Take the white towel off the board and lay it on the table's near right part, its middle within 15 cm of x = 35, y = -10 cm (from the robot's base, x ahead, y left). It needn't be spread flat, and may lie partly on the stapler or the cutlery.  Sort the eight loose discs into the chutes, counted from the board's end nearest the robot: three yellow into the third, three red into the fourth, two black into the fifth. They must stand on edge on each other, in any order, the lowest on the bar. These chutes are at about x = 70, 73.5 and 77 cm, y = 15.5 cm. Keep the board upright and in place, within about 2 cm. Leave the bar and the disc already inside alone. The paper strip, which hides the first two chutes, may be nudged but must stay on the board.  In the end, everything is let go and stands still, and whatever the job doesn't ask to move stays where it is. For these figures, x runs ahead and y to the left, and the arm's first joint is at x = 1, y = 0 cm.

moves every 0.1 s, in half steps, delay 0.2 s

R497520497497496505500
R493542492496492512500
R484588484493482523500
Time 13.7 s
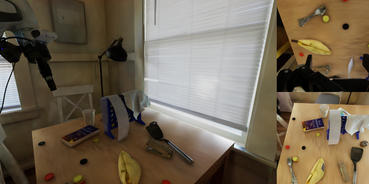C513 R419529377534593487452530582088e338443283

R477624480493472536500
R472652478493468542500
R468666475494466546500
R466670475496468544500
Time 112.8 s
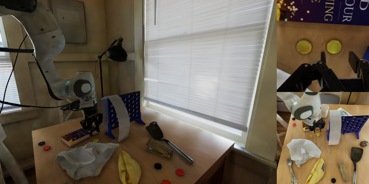C513 R435603429508600496555499584046e398453359

R500512500
R500508500
hold
R499498496
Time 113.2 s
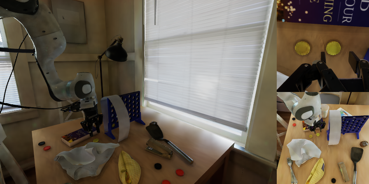C513 R435605429509599495554499584046e398454360

R499496496
R497496497
R497496497
R497496497
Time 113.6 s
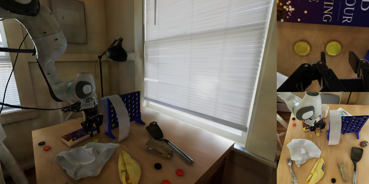C513 R435605429509599494554500584046e398455361

R497496499
R497496499
R497496499
R497506499
R496518499
R496534499
R496550499
R499554503
R503550508
R506540513
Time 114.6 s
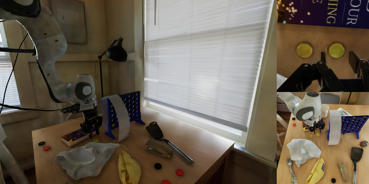C513 R434609428508599492555503584046e399456362

R508530516506500498500
R509522516506500498500
R509516516506500498500
R509514514506498498500
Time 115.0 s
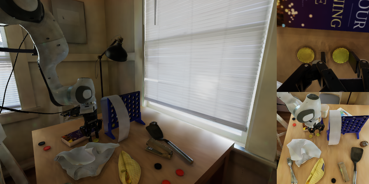C513 R433612428508599491555503584046e399458364

R508514512506498498500
R506514513506498498500
R508514510
R506512506
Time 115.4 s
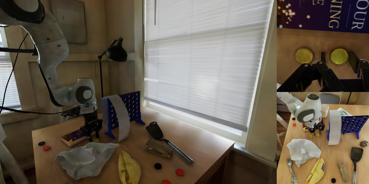C513 R434613429508599492555502584046e399459365

R505506503
hold
hold
R500496500
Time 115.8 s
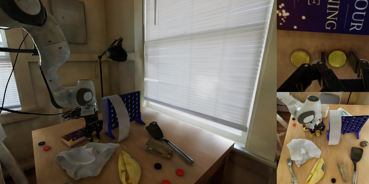C513 R434614429508599494555501584046e400460366

hold
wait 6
R499498498500500500460
R499498498500500500460
R499498498500500500460
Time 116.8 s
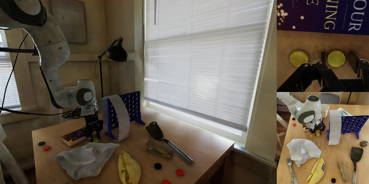C513 R435614430509599494554500584042e400460366

R497498497500500500469
R497498497500500500470
R497498497500500500470
R497498497500500500470
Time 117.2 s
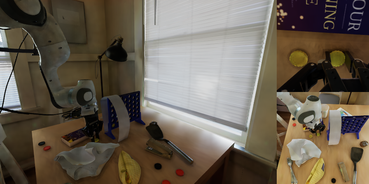C513 R435614430509599494554500584031e400460366

R499498496
R499498496
R499498496
R499498496
R499474498
R500448500
R506398494504502505490
R511358484507502508490
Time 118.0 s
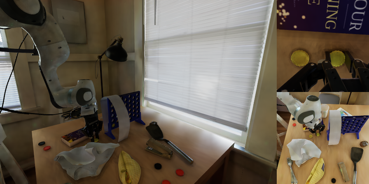C513 R435613430509599495554500584031e399458363

R531350454518504523490
R545358428529506537490
R561376406539508546490
R569392397541506547490
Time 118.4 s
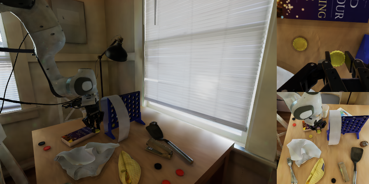C513 R439594428502600504556496583031e400449352

R567402410544506549490
R559406432544504549490
R554408465546504550490
R554408492549504551490
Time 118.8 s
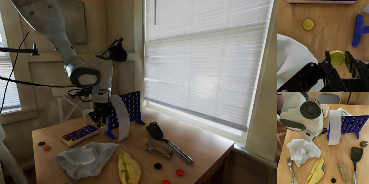C513 R451580412479595524562493578031e404440334

R561410526549504553490
R570414551552506554490
R578422577552506554490
R584432594551504557490
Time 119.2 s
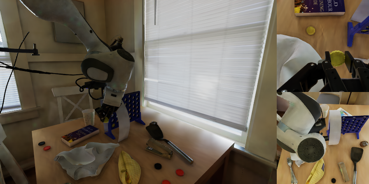C513 R458567407459580544566493575031e409440326

R589442616551504559490
R594446631551504559490
R596448641551504559490
R598448642550504561490
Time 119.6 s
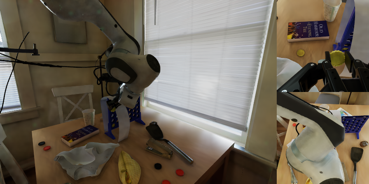C513 R467557418443556560570495572031e422449326

R592450630544502557490
R589452616541502552490
R578460588533502542490
R568466566526502534490
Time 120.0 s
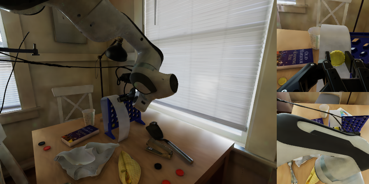C513 R475551435433529568571497571031e438465330

R556472540516504524490
R546474523512504517490
R536476513509504514490
R530476509508502512490
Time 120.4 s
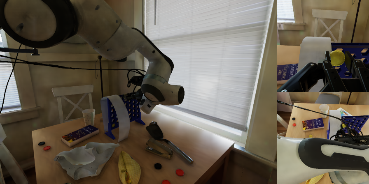C513 R480550443431517570571499570031e444477332

R525478506506502511490
R525480506506502511490
R523486505505504509490
R520490502504502507490
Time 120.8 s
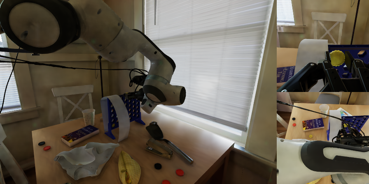C513 R482548443430514570571500570031e446480332

R511496503
R505498503
R499498504
R497498503
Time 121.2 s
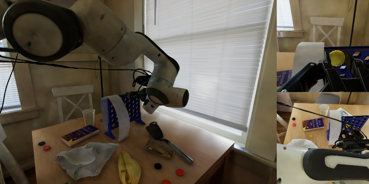C513 R484547443431510571572501570031e447482331

R496498501
R496500499
R495502497
R495502497
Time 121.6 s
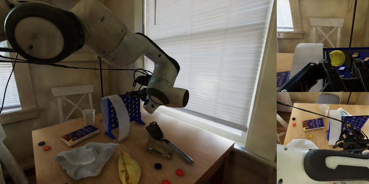C513 R484547444431510571572501570031e447483332

R495502497
R495502497
R497502497
R497502497
R499502496
R499502496
R487500506
R477500518
R455496542
R439496565
R436496574
R438496573501506497490
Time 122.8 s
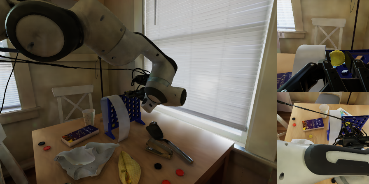C513 R479546448429510570570501571031e446481334

R455496555501506497490
R471498539501506497490
R490504520501506497490
R501508510503508497490
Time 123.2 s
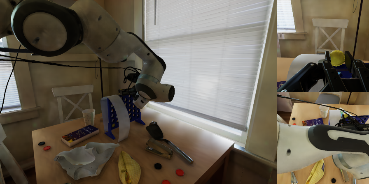C513 R470546457428511569570502572031e443479337

R504514507503508497490
R506518506503508497490
R506520506505506496490
R506522506505506496490
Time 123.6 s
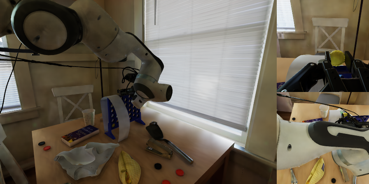C513 R470547457429511569570503571031e443479338

R506518506506506498490
R509516508506506498490
R509512509506506498490
R511510509506506498490
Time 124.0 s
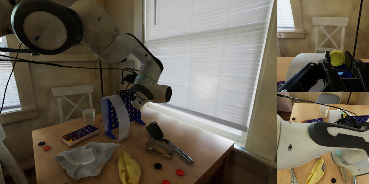C513 R469548457429512569570503571031e443479338

R511510509506506498490
R509510509506506498490
R509508508506504498490
R504504507
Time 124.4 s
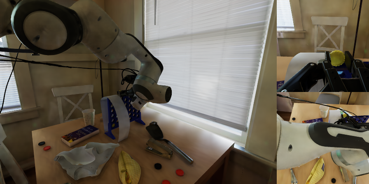C513 R470549458430512570571502570031e443479338

R504500505
R501496504
R501496504
R501496502
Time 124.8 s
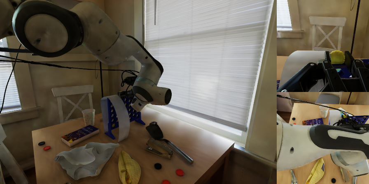C513 R470550458431511571572500570031e443480338

hold
hold
hold
hold
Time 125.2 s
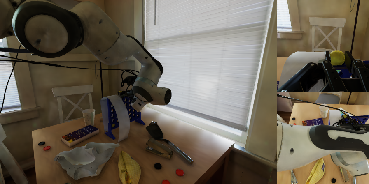C513 R470549458431510571572500570031e443480338

R502500499500500500515
R502500499500500500515
R502500499500500500515
R502500499500500500507
hold
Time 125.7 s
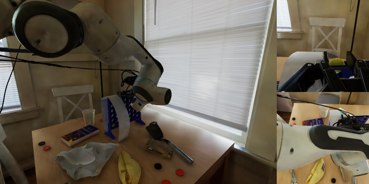C513 R470549458431510572572500569046e443480338

hold
hold
hold
hold
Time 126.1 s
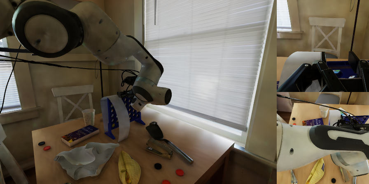C513 R470549458431510572572500569045e443480337

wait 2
R516496484
R533492466
R551494424491500492500
R559496387484498484500
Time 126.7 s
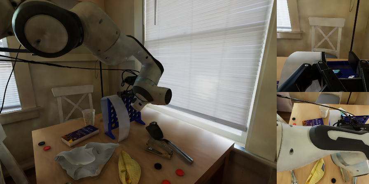C513 R472549458432510572573500569045e444479336

R529508372472494472500
R493512372464494461500
R454518382457492453500
R434526389453494448500
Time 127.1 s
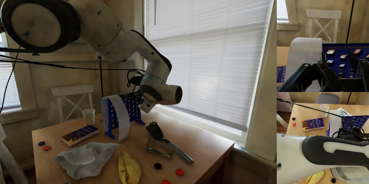C513 R482551443434523572573498568045e442474332

R425534390450494445500
R424538386449496443500
R421542383449496443500
R420544381450494445500
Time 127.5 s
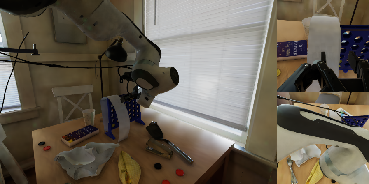C513 R477556432442552562571495570045e432459330

R417546384450494445500
R415548391451494447500
R408554402451496447500
R401558411451496449500
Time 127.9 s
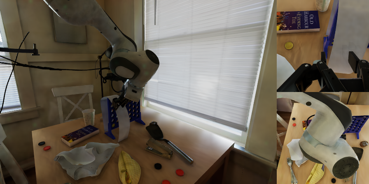C513 R469564420458578546567492574045e417446330

R387568428451494449500
R377574442451492449500
R367584467456492451500
R358588486459492454500
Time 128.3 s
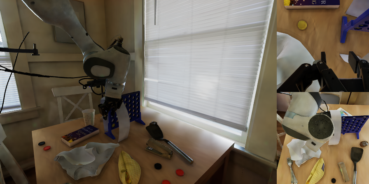C513 R455575413478595523562495578045e405440332

R360592498463492460500
R370598508466492463500
R403602507474494473500
R434604505480496479500
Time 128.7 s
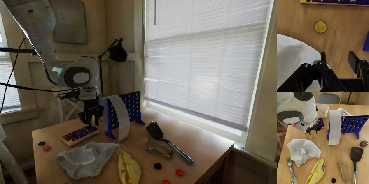C513 R433588415499600502556499583045e399441340

R475588500489500487500
R502572499495502491500
R515544499
R516522497
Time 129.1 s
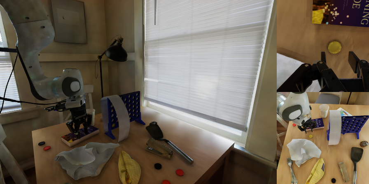C513 R423602416507600495554501584045e397446350

R512508498
R508500497
R503498497
R503500495
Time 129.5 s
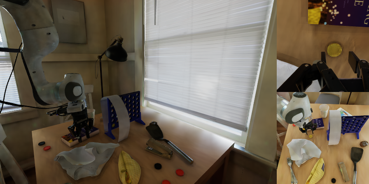C513 R425605416507600495555500584045e398448353

R502500493
R500500494
R500500494
R498500494
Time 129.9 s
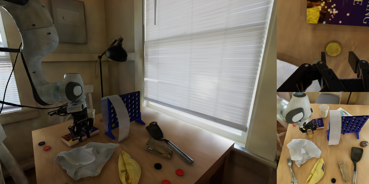C513 R425605416509599494555500584045e398448353

R498500494
R497500497
R497500497
hold
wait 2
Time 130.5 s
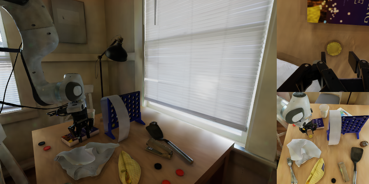C513 R425605415509599494555500584045e398448353

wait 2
R500508500
R500520500
R500536500
R501552502
R501552502
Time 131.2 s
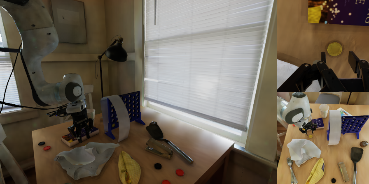C513 R425606415509599494555500584045e398449354

R502548506
R505534509
R509524514
R509516514
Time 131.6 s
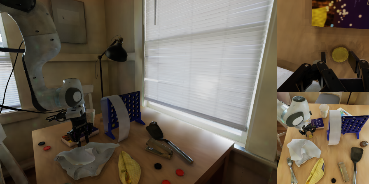C513 R424612414508599494555500584045e399452357

R509512514
R509510514
R508508512
R508508512
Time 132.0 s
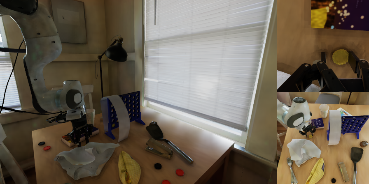C513 R424613414508599494555500584045e399453358

R508508510
R504506507
R503504503
hold
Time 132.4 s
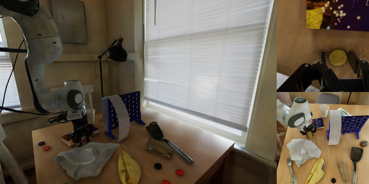C513 R425614415509599495555500584045e400454359

hold
R499498496
R499496496
R499496496
